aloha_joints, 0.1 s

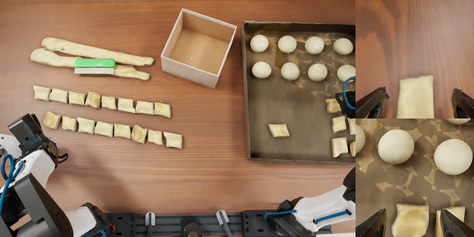R joints -44 104 64 -22 -30 -45, 353 -478 86, 63 8 -77, 13 -99 0, 52. L joints 33 86 28 0 -32 -38, 205 484 44, 10 68 -73, 99 -16 -2, 62. Camera 38 27 919, 29 0 -96, -2 -100 -1
[0.575, 1.495, 0.496, -0.006, -0.550, -0.663, 0.65, -0.769, 1.815, 1.114, -0.391, -0.524, -0.781, 0.55]

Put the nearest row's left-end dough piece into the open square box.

[0.575, 1.498, 0.491, -0.003, -0.548, -0.662, 0.66, -0.769, 1.815, 1.114, -0.391, -0.524, -0.781, 0.56]
